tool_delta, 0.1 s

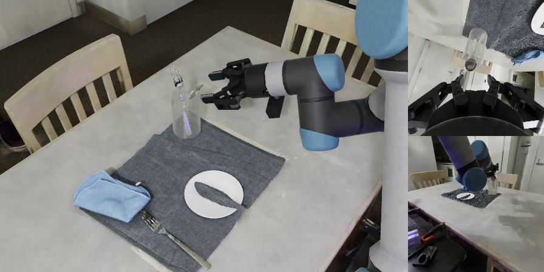R 16 611 772, -84 41 35, -28 20 -94, 61. Camera 803, 0 71 71, 100 0 0

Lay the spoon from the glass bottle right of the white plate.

R509483507503487512500
